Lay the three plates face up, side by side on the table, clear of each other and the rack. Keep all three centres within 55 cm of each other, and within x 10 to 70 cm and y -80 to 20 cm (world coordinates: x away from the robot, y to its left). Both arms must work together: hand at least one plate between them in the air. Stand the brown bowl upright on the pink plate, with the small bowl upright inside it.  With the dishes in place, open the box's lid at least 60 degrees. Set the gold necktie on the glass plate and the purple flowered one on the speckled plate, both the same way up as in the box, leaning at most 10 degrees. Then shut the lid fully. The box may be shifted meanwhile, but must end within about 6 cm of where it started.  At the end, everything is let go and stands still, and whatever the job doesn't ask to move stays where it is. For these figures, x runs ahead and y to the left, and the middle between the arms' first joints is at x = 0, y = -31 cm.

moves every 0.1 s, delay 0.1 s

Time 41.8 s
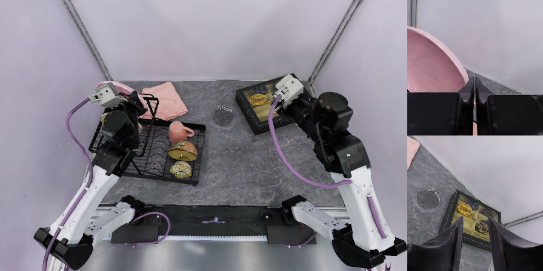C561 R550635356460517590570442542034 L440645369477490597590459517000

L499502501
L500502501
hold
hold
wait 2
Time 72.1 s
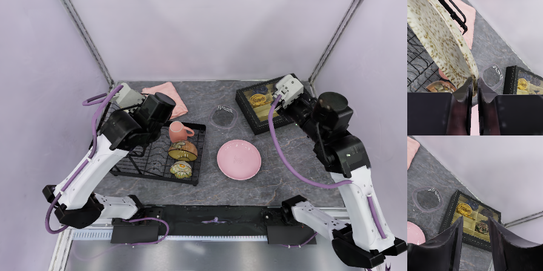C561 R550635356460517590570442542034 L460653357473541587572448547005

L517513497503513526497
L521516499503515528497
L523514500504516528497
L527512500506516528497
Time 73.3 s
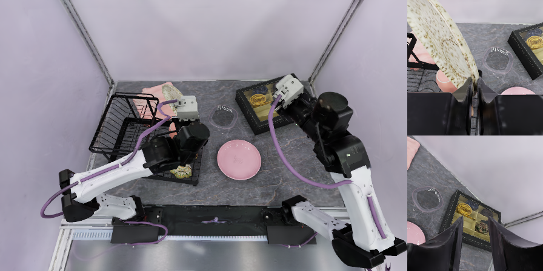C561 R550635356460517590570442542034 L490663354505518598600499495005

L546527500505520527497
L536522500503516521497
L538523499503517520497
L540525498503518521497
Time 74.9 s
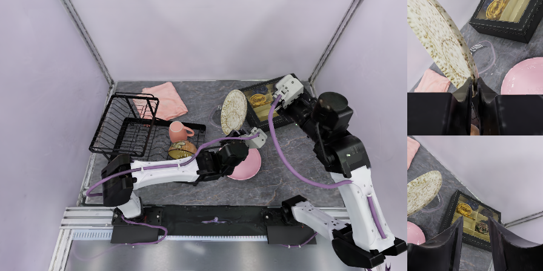C561 R550635356460517590570442542034 L527686354542524588565560453005

L540507497504518511497
L544511495504519512497
L545514495504520514497
L540509496504518511497
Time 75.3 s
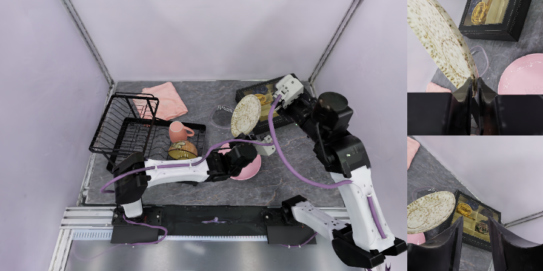C561 R550635356460517590570442542034 L537691355549528582550569447005

L543514495503520513497
L543517494503521515497
L537511495503518511497
L538517494503520514497
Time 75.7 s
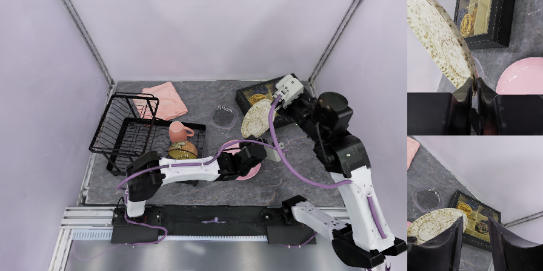C561 R550635356460517590570442542034 L548695355557532576534575443005

L537524493503521517497
L544526493504524519497
L547530493504525521497
L545533492504526523497
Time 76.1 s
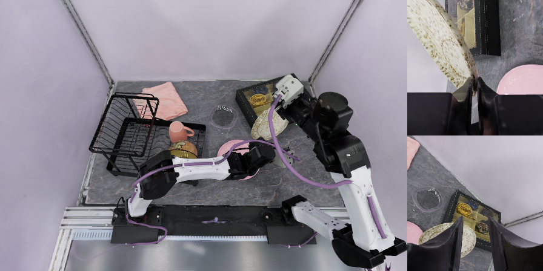C561 R550635356460517590570442542034 L558703355562539568513581442005

L544533491504526523497
L541532491503526523497
L538532491503526523497
L535533490503526523497
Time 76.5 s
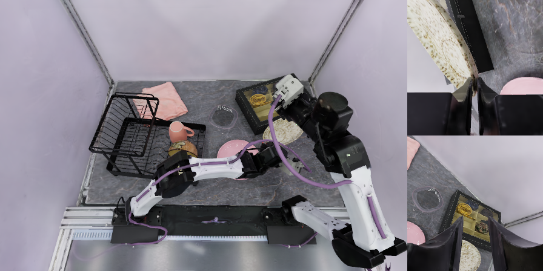C561 R550635356460517590570442542034 L570712355565550557485582445005

L531534491503526523497
L527535491502525523497
L523533491501524521497
L517528492500520518497
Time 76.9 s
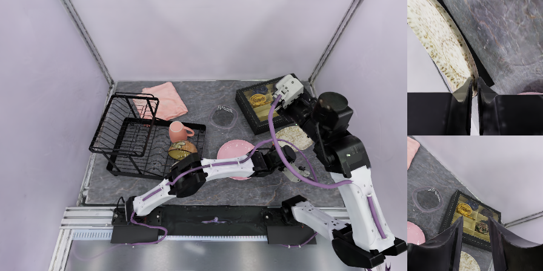C561 R550635356460517590570442542034 L579721355564561547459579454005

L510524493499515513497
L506521495499511508497
L504518496498508505497
L504515497498507503497
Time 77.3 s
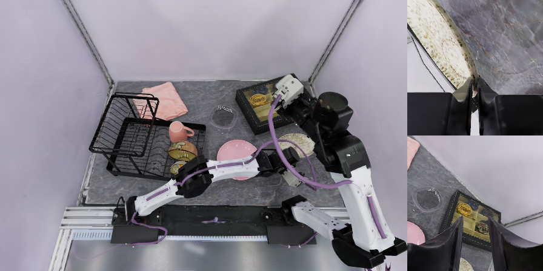C561 R550635356460517590570442542034 L581727354561567542447574459005

L505514497498506502497
L505514497498506501497
L505513498498505501497
L506513498498505500497
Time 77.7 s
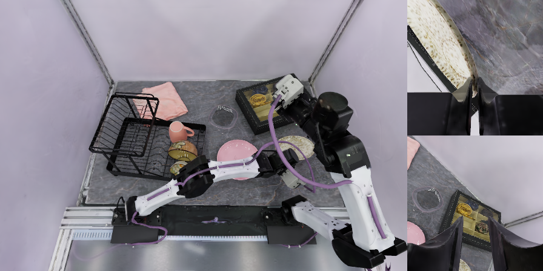C561 R550635356460517590570442542034 L581730354560569541444573460005

L506512498497505500497
L506509498497505499497
L506505498497504498497
L506501498498504498497
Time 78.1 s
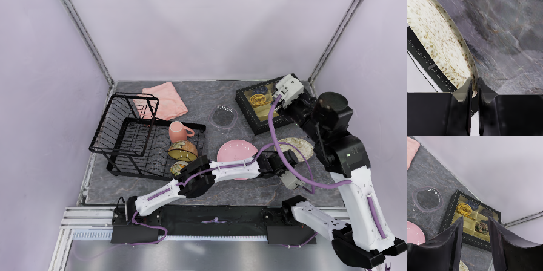C561 R550635356460517590570442542034 L581733353559570541443572460005

L506501498498504498497
L506501499498504498497
L506501499498504498497
L505501499499503498497
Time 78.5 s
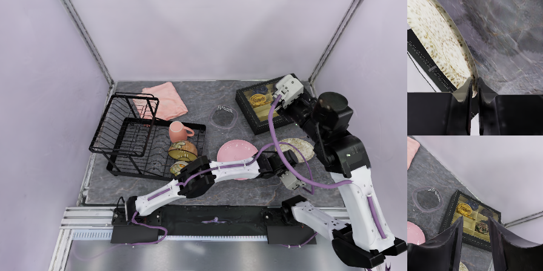C561 R550635356460517590570442542034 L582733353561570538442572461005

L503501499
hold
L499502501
L497503501
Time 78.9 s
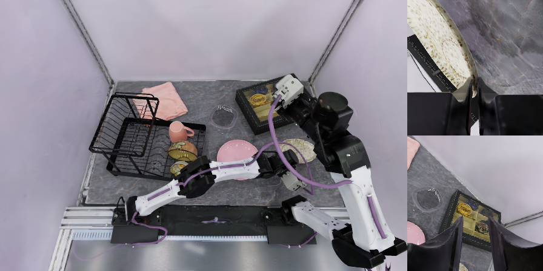C561 R550635356460517590570442542034 L583732352563568537443573462005

L497504501
L497504501
L495515500498500503497
L493525499496500504497
L493529499496500504497
L494529500496500504497
L496521500497500502497
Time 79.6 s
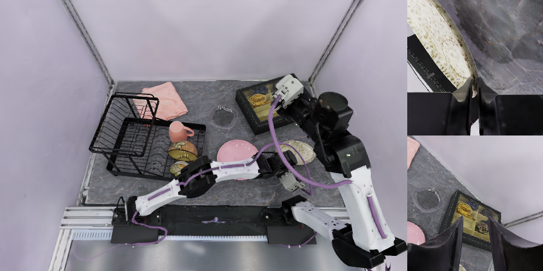C561 R550635356460517590570442542034 L582738352561571535440570461005

L499510500
L500503500499500499514
L501500500499500499514
L499499499499499500513
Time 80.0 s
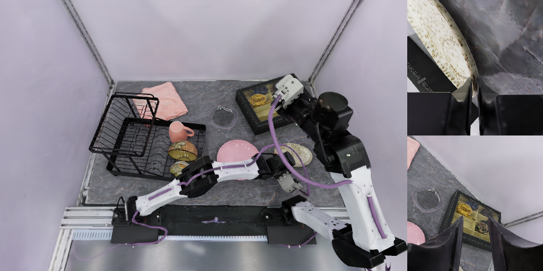C561 R550635356460517590570442542034 L583740352562570534441571461016

L494502498
L486494493498499503506
L478485488498500503505
L474471485498500503508
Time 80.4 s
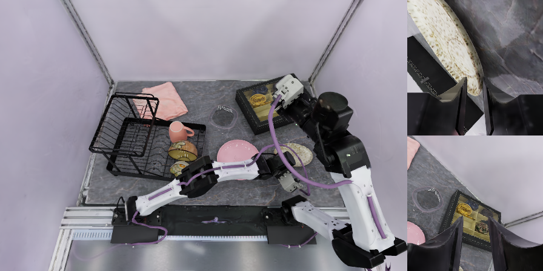C561 R550635356460517590570442542034 L581742352561572534440570460022

L477450485499500501505
L484446487
L475453491498498500500
L463468493495496504500
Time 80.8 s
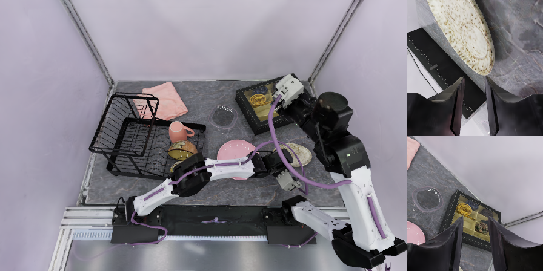C561 R550635356460517590570442542034 L578725351565567535445574462026

L457480494493495506500
L454481497492494505500
L450480502491493504500
L445480505490492503500
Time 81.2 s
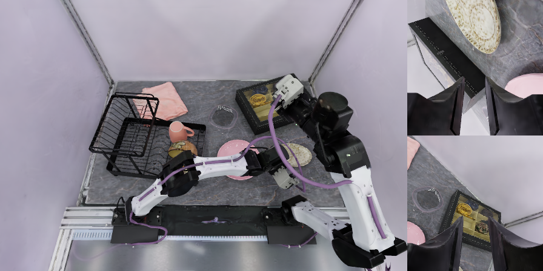C561 R550635356460517590570442542034 L569718350564568536446573458026

L456486503491494503500
L457486501490494503500
L457489498489495503500
L450491497488494504500
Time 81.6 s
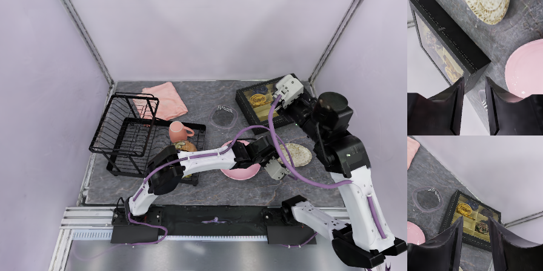C561 R550635356460517590570442542034 L559710354564567537452573452026

L456493497489495505500
L457489498489495503500
L456489497489495503500
L449492496487494504500
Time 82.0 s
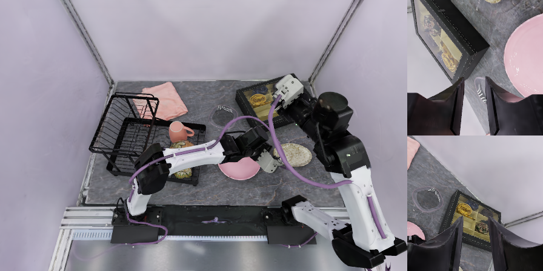C561 R550635356460517590570442542034 L549704357564567538457572446026

L456495495489495505500
L456493494489495504500
L455495493488494504500
L448497493486493504500
